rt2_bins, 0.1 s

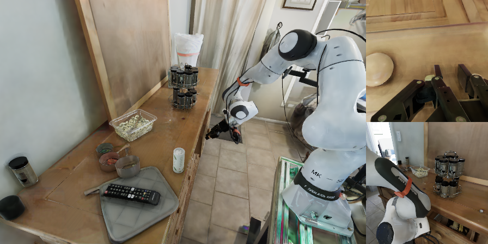R 503 -301 -168, 64 23 -73, -25 96 9, 28. Camera 238 597 515, 38 -76 -54, -88 -48 5

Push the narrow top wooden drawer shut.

0 134 130 128 128 127 128 173
